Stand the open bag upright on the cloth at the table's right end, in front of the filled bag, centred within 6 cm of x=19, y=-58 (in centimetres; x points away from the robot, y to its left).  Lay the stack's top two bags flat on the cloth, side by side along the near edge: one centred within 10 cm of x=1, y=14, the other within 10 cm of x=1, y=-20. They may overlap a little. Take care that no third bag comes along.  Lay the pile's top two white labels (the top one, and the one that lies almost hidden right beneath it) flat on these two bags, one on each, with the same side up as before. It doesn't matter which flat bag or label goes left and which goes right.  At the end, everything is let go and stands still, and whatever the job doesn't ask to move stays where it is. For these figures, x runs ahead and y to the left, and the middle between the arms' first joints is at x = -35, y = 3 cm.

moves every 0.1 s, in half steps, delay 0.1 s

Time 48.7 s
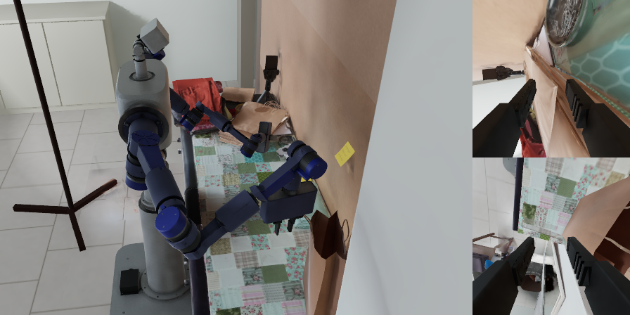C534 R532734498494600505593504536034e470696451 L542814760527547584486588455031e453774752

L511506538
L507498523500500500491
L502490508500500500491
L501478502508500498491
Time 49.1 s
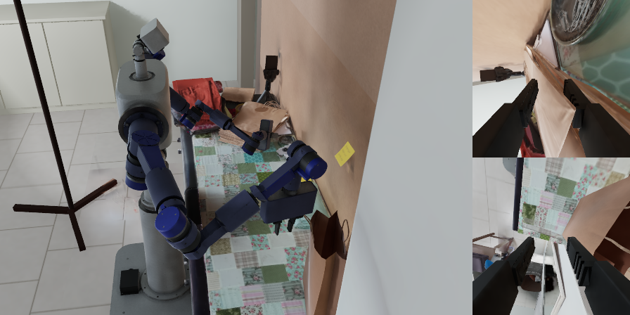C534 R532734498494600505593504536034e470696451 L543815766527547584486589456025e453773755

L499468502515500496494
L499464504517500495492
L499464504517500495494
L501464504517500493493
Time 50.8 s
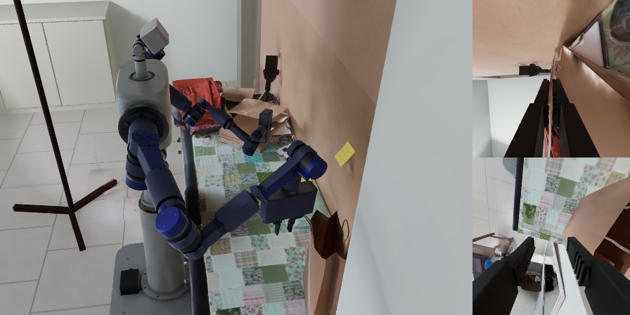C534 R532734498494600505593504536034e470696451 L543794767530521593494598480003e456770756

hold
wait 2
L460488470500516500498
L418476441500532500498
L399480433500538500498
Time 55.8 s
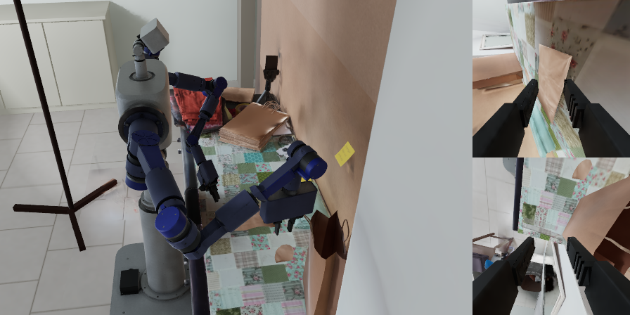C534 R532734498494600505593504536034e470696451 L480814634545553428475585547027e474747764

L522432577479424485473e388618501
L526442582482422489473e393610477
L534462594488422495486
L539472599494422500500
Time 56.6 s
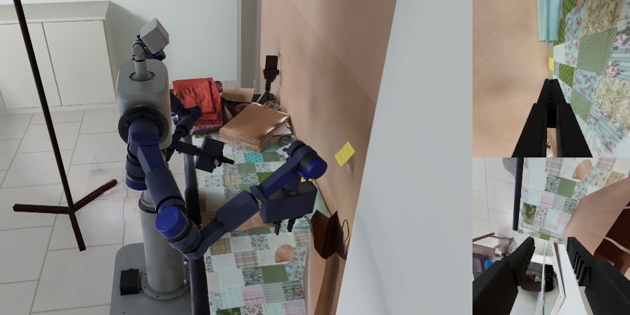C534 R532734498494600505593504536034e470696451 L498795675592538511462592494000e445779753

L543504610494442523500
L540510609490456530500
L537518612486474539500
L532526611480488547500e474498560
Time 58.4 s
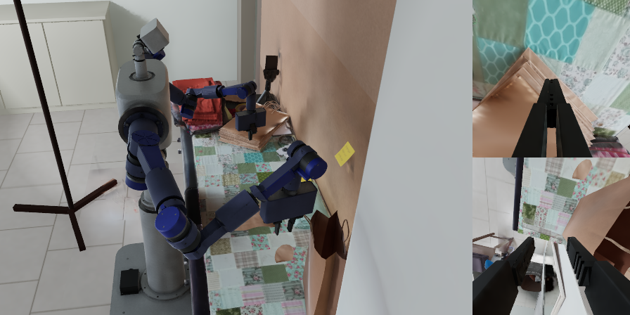C534 R532734498494600505593504536034e470696451 L517812746500600500405500467000e442769779

L496514516502526499500
L507510504
L511510503
L513510502
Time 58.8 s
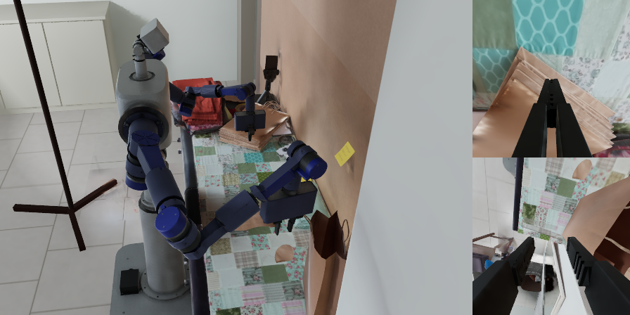C534 R532734498494600505593504536034e470696451 L517814748500600501402501482000e441768781

L506504500
L502500499
hold
hold
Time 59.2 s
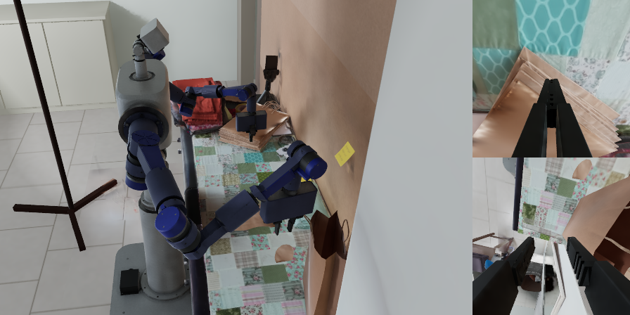C534 R532734498494600505593504536034e470696451 L518815749500600501402501482000e441768781

L500500500500500500540
L500500500500502500540
L500500500500502500540
L500500500500500500540
L500500500500500500538
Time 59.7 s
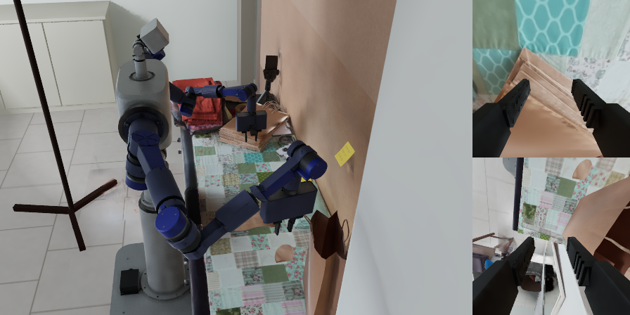C534 R532734498494600505593504536034e470696451 L518815749501600501402501483052e441768781

L500500500500500500522
L500500500500500500506
hold
hold
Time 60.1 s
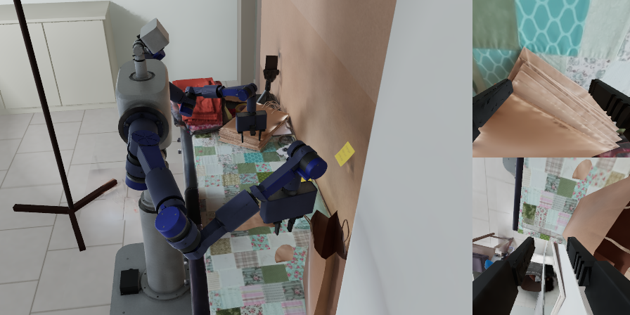C534 R532734498494600505593504536034e470696451 L518815749501600501402501483081e442768781

hold
L511500501
L520498503
L524498503
L524500503
L523500506499500502500
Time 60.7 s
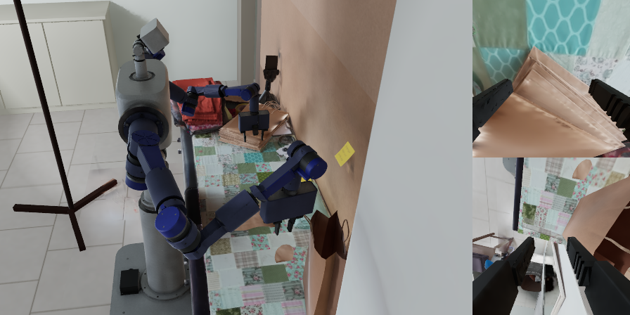C534 R532734498494600505593504536034e470696451 L522815749501600501402501482081e444767780

L523500506
L513498502
hold
hold
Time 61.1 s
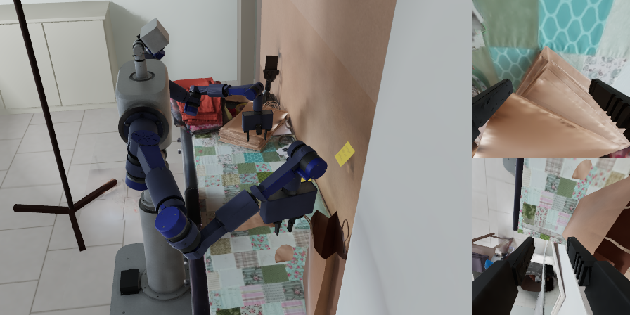C534 R532734498494600505593504536034e470696451 L525815750500600500402500482081e447765779

hold
L516502504
L529502506
L520498503
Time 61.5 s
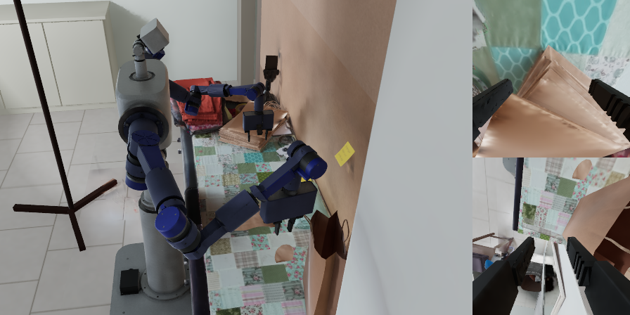C534 R532734498494600505593504536034e470696451 L527815751499600500402499483081e448765779

L506498500
hold
hold
L500484500503494497485
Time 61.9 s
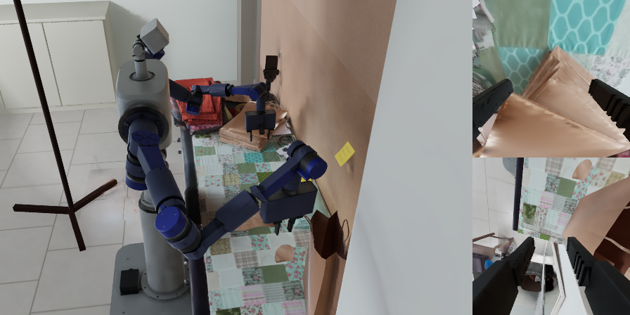C534 R532734498494600505593504536034e470696451 L529815751500600500402500482081e450764778

L498468501508490491485
L508470500524472474476
L516480499536454460481
L516488497539454455474
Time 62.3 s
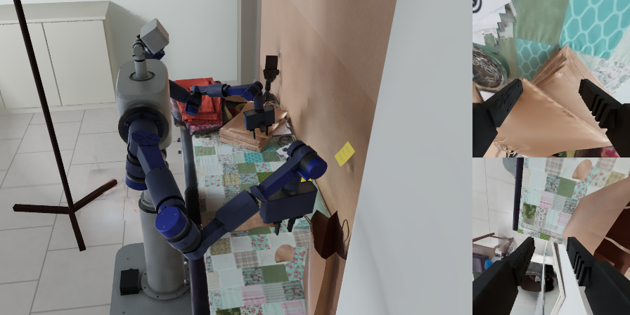C534 R532734498494600505593504536034e470696451 L530810751512598514407516466057e448766777

L516490497539454455481
L513496496537454456486
L513502496538454458493
L513508496538456458500
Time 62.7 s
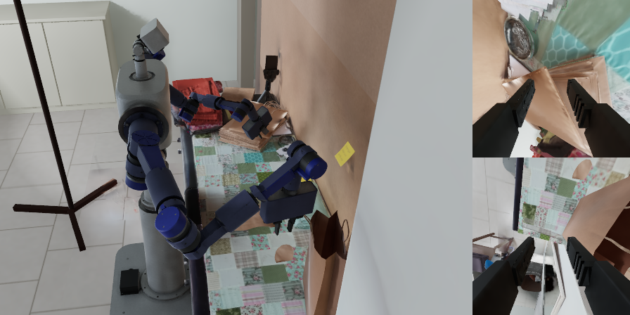C534 R532734498494600505593504536034e470696451 L534808751532581549436556448033e447771769

L513510494538456458500
L511512495536456460500
L513512494536456460500
L507506494520476477500
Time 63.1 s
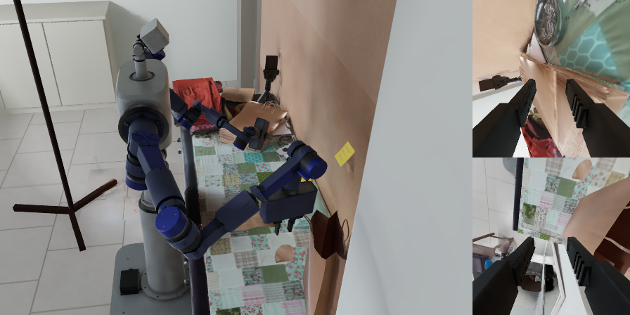C534 R532734498494600505593504536034e470696451 L537810751531553579477585452031e450775755

L502500493505496496500
hold
hold
hold
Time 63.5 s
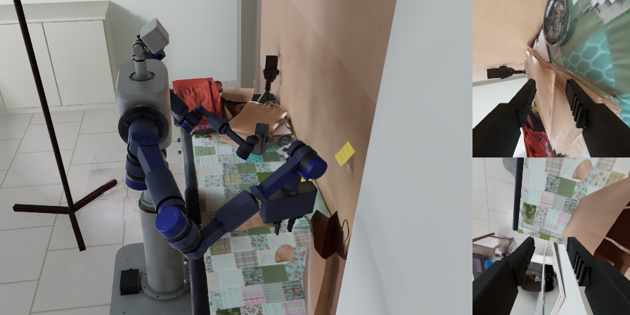C534 R532734498494600505593504536034e470696451 L537811750529547583485588455031e453775748

hold
L505510511500496500500
L511522522500494500500
L512520528
L511514530500498500500
L511508532
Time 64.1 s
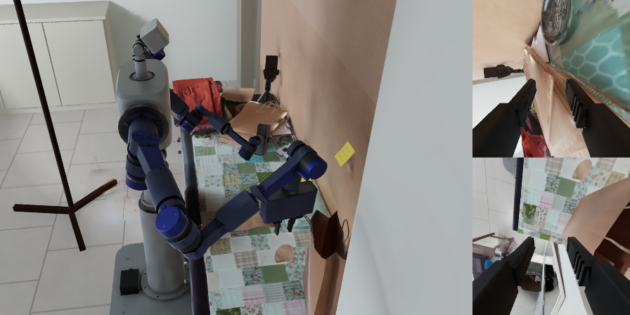C534 R532734498494600505593504536034e470696451 L539814754526547584486588455031e453774748

L511506536
L511506536
L511506536
L507498523500498500491
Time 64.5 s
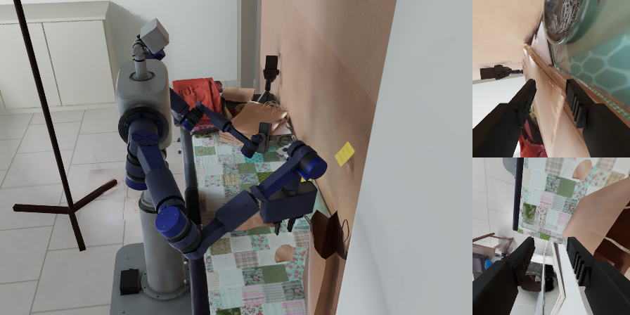C534 R532734498494600505593504536034e470696451 L541816761526547584486588455031e453774752

L502490508500498500491
L501476502508500498490
L501468502515500496493
L501464502517500495492
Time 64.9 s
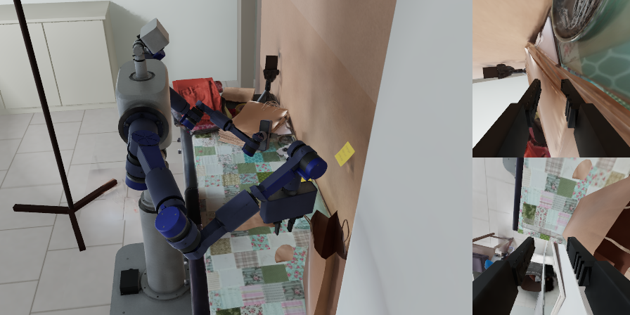C534 R532734498494600505593504536034e470696451 L542813764525543586487590459020e454773753

L499464502517500493494
L499464504517500493493
L501464504519500494495
L501464502519502494500
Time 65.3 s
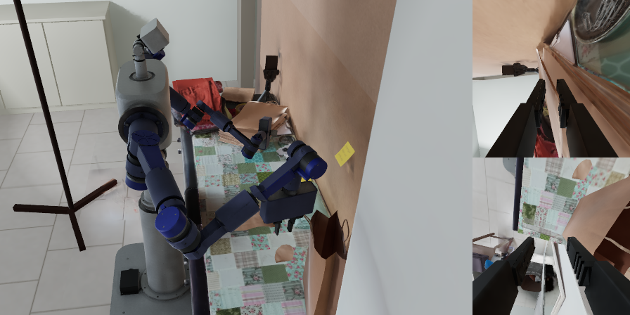C534 R532734498494600505593504536034e470696451 L542805764528531591491595470011e455772753

L499464502517500495500
L499480504510500497491
L502494501504500499491
hold
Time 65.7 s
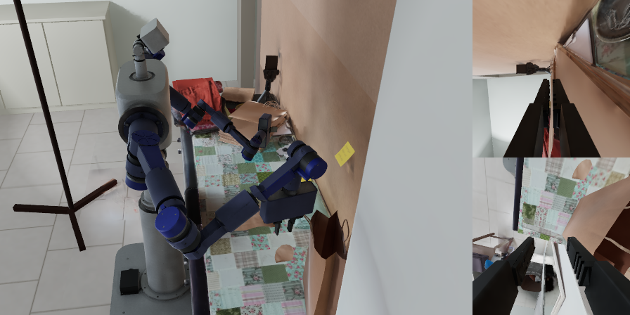C534 R532734498494600505593504536034e470696451 L542799765528521594494598480003e456771753

hold
hold
L500480500
L500460500
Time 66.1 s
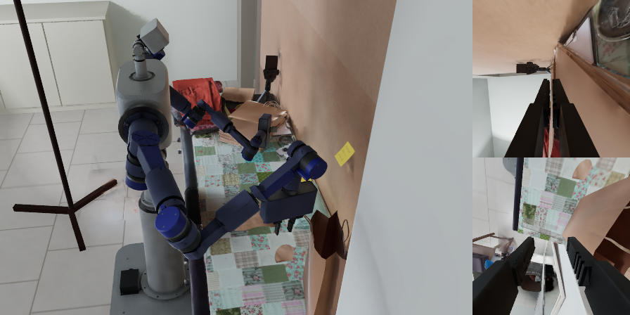C534 R532734498494600505593504536034e470696451 L542799765528520594494598480003e456771753

L500472500
L500492500e495506497
Le492508494
hold
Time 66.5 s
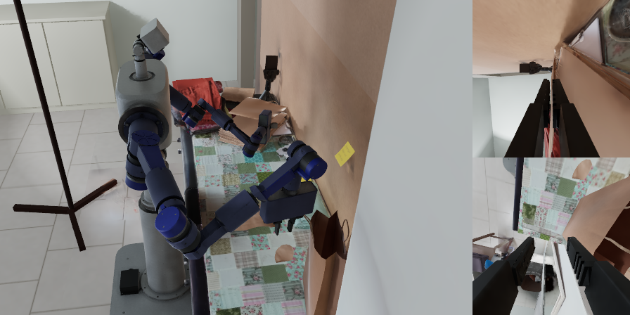C534 R532734498494600505593504536034e470696451 L542794766528520594495598481003e456771754

hold
hold
L463488467498518501498
L425476434498534501498
L407476425500540500498
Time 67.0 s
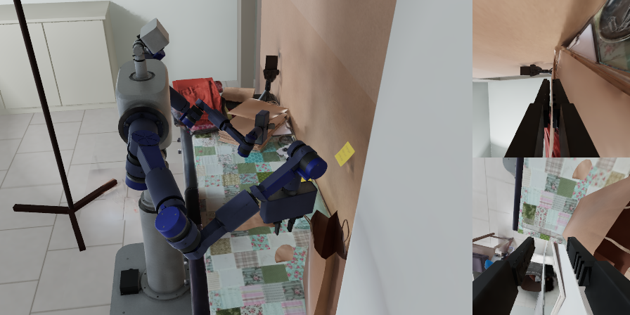C534 R532734498494600505593504536034e470696451 L537792760537521591493598480003e452773757

L407476425500540500498
L409482422498544501498e414528535
L412486419498546501498e410526533
L412494413500550500498
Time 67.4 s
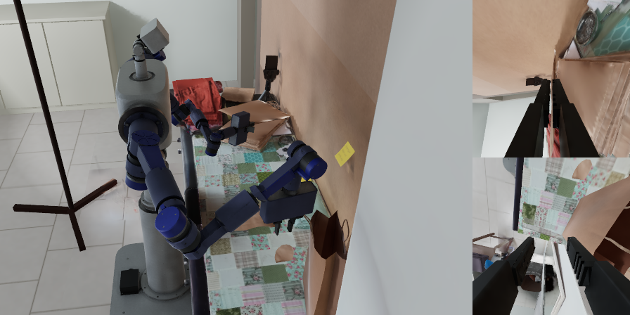C534 R532734498494600505593504536034e470696451 L518787743563522575487598483003e436778767

L414498413500556500498
L417506414501560502498
L419508415501560502498e426480567
L421510421500562500498e431466576
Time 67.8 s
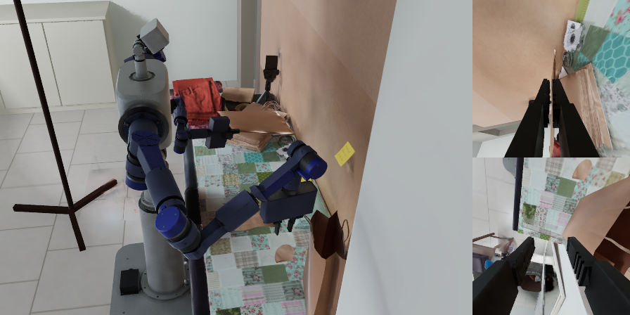C534 R532734498494600505593504536034e470696451 L501787724588522542481598490003e421776779

L424512426500564500498
L429514435502564499498
L433514440502564499498
L436514452502564499498
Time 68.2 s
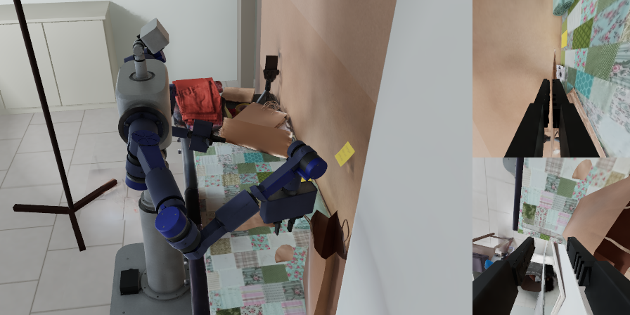C534 R532734498494600505593504536034e470696451 L485790707598522496478598500003e410765797

L439514462502566499498
L447516482502566499498e464374585
L451518498501564498498e464374571
L455522517505564496498
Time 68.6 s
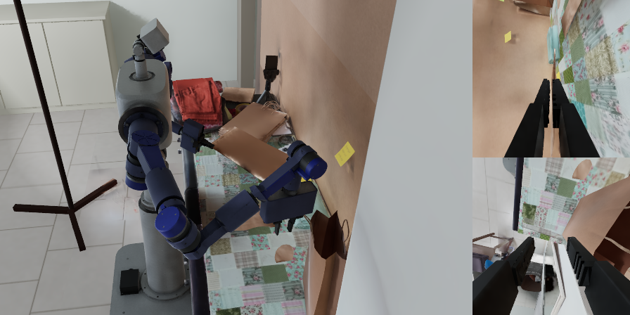C534 R532734498494600505593504536034e470696451 L472793699584521449480598508003e405742814

L457520525505566496498
L466538535507562496498
L471558538509560495498
L489552520515534500514
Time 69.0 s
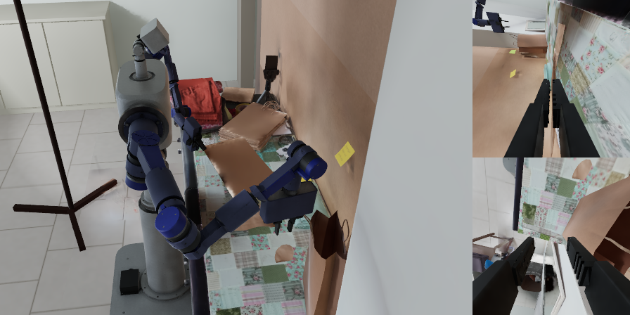C534 R532734498494600505593504536034e470696451 L462800704551522417485597517003e403723822

L507538502522510504507
L504534493519500509500
L504536493519500509500
L504536491520500511508
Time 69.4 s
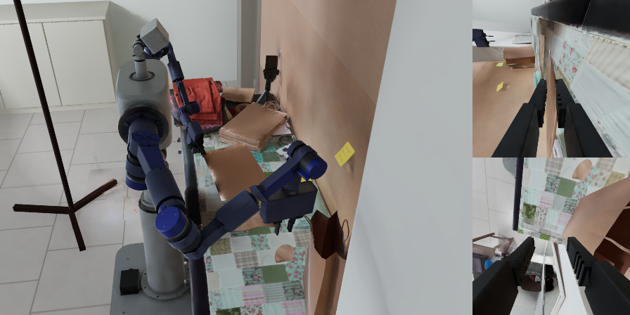C534 R532734498494600505593504536034e470696451 L462810705542536417483593532009e407722822

L504536493520502511508
L504536493519502509509
L504536493521500508505
L502536491520500511508
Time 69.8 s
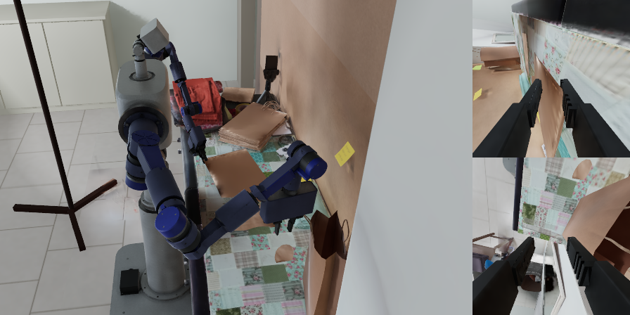C534 R532734498494600505593504536034e470696451 L463818704539552424477586546020e409724821

L499538490520500511506
L500522492510500505500
L493508496
hold
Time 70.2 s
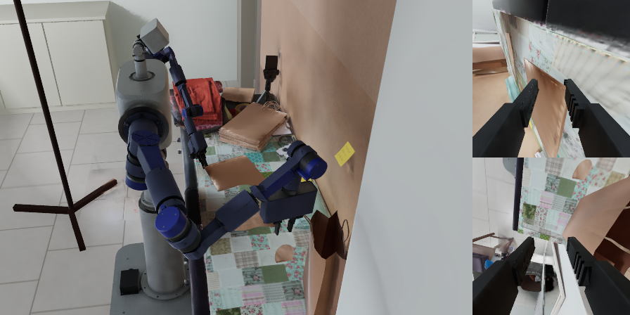C534 R532734498494600505593504536034e470696451 L463823702535561429472579555026e408729820

hold
hold
hold
L490494522
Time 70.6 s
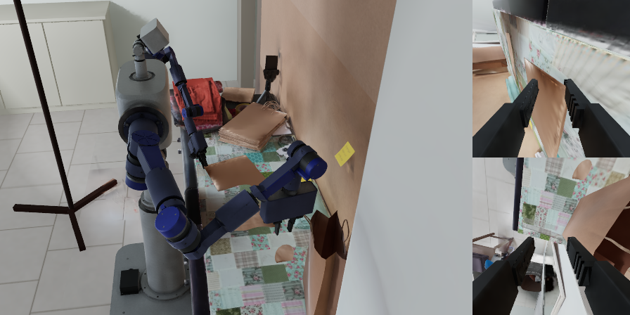C534 R532734498494600505593504536034e470696451 L463823702535561429472579555026e409728820

L480490545502500501500
L511478553509494504500
L544470545515490508500
L575464536521484515500
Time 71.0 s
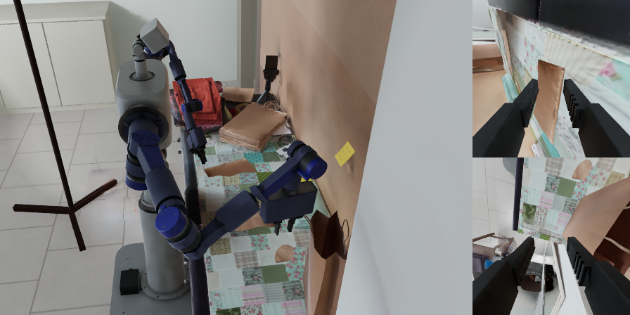C534 R532734498494600505593504536034e470696451 L462821710535565433468576557026e410721822

L601458531528480517500
L603456526528480519500
L605454524528480519500e578510483
L609458523528482517500e595508475
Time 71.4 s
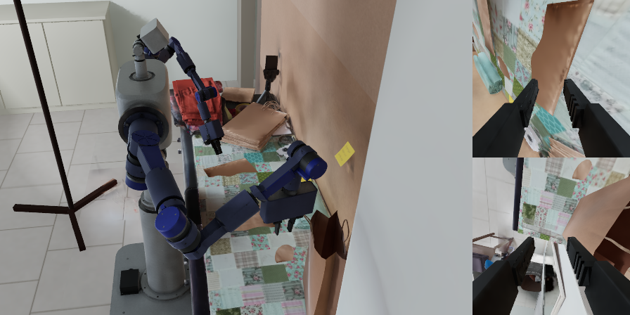C534 R532734498494600505593504536034e470696451 L482812718533582453449558564026e419718821

L604466522526486517500
L609472523525492516500
L611478522525494514500
L612488519522500512511
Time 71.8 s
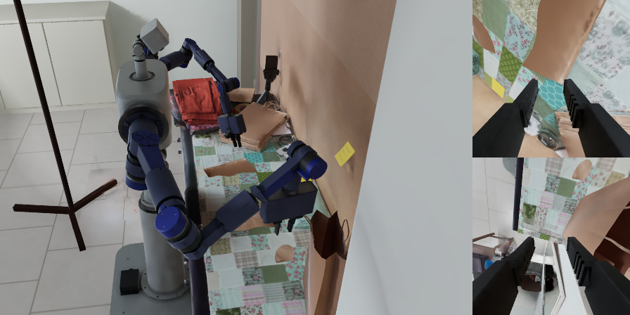C534 R532734498494600505593504536034e470696451 L504807723525593473436537567027e441717814

L611496518520506513511
L611502518518508513511e589494434
L613506517518510511507e585500427
L611510516518510511510
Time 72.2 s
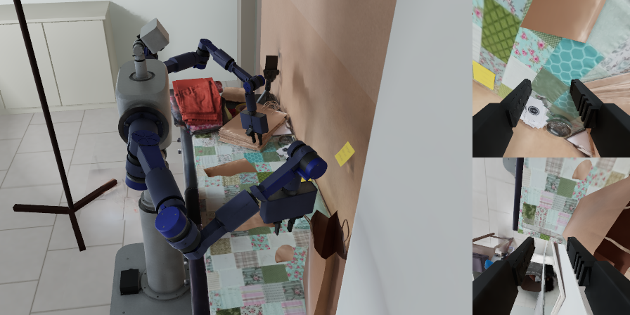C534 R532734498494600505593504536034e470696451 L528807729516598487437520575042e462714801

L611508516518510511507
L611508516518510511510
L611508516520508511507
L562504505510504507500
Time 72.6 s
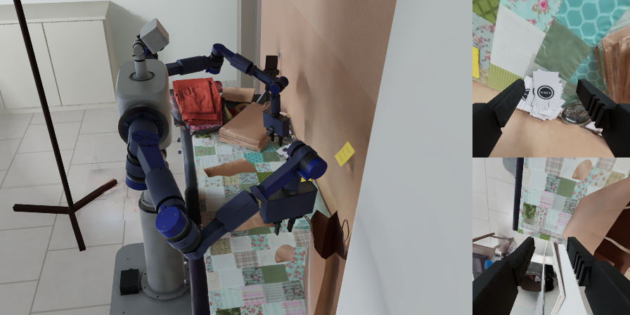C534 R532734498494600505593504536034e470696451 L552809733506600500441504581056e478713784

L515500496
hold
hold
hold
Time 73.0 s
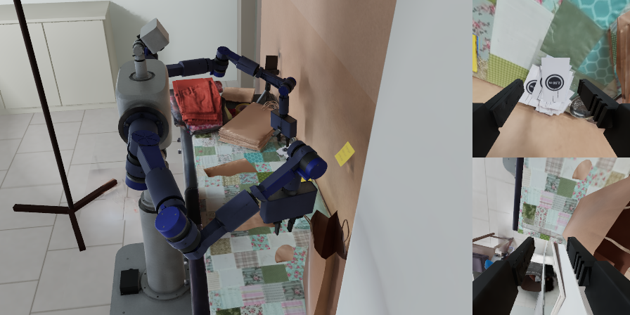C534 R532734498494600505593504536034e470696451 L557809732504600502442501582057e483714775

L512522513502502499500
L522544527
L520548525
L515542516499502498500
L509534508
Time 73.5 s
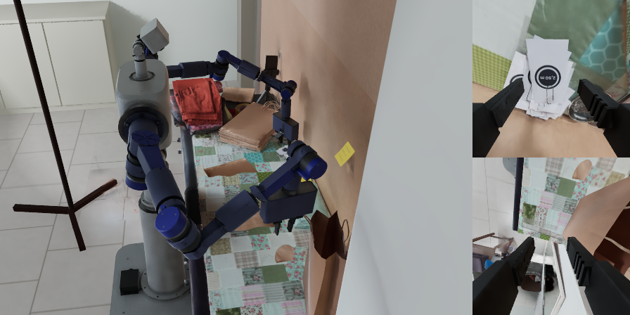C534 R532734498494600505593504536034e470696451 L561816738505600504443500582057e483717773

L501530502
L500516500
L500504500
hold
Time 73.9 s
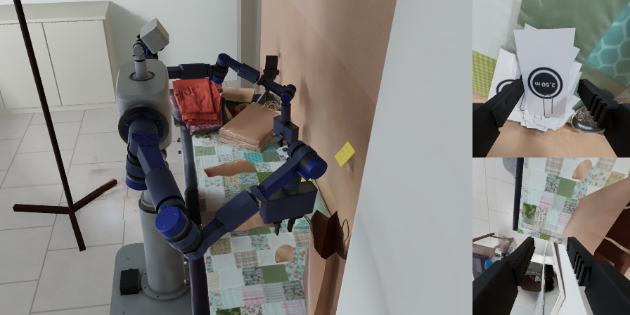C534 R532734498494600505593504536034e470696451 L561821739505600504444500583057e483720772

hold
hold
L500500500500500500495
L500500500500500500495
L500500500500500500495
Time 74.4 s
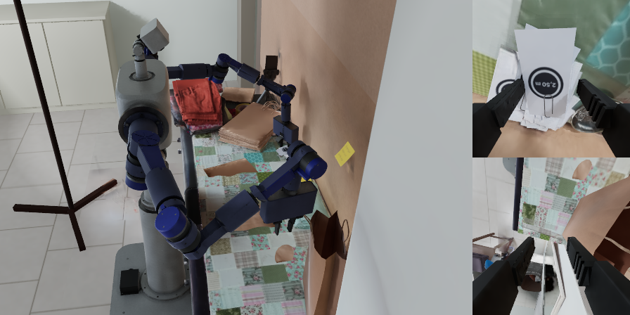C534 R532734498494600505593504536034e470696451 L561821739505600504444500583055e483720772

L500500500500500500495
L500500500500500500495
L500500500500500500495
L500500500500500500495
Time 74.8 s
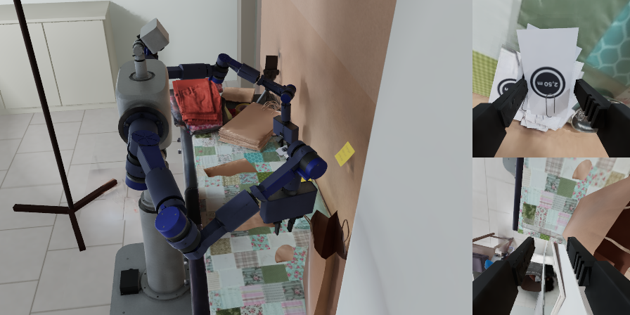C534 R532734498494600505593504536034e470696451 L561821739505600504444500583048e483720772

L500500500500500500495
L500500500500500500495
L500500500500500500495
L500500500500500500495
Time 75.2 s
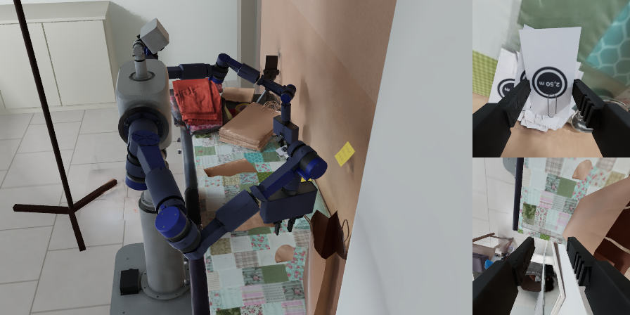C534 R532734498494600505593504536034e470696451 L561821739505600504444500583043e483720772

L500500500500500500495
L500500500500500500495
L500500500500500500495
L500500500500500500495
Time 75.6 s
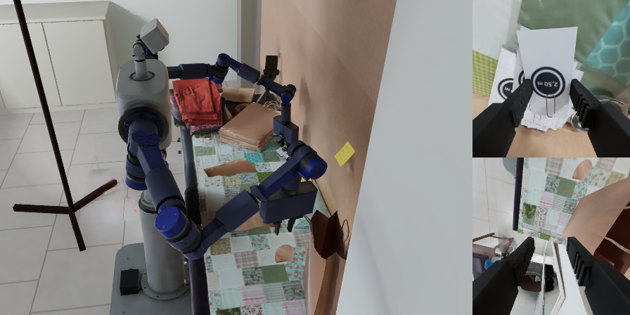C534 R532734498494600505593504536034e470696451 L561821739505600504444500583037e483720772

L500500500500500500495
L500500500500500500495
L500500500500500500495
L500500500500500500495
